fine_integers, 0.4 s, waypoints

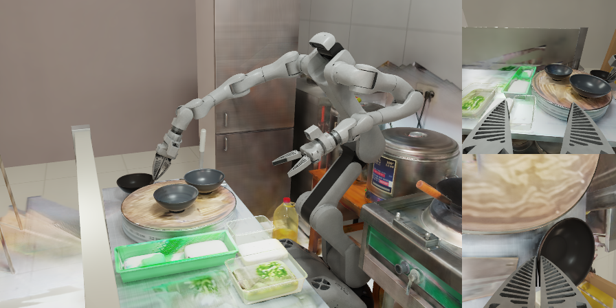R 758 -214 80, 46 -3 -89, 89 -6 46, 5. L 335 262 242, 92 0 -39, 0 -100 -1, 119. Camera 1097 1663 880, -34 -88 -34, -93 36 0
75847,-21425,8018,20149,18830,4510,481,33549,26171,24221,-26094,20,-17378,11880

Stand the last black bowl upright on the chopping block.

75851,-21627,9246,20226,18728,4486,0,33549,26171,24221,-26094,20,-17378,11880
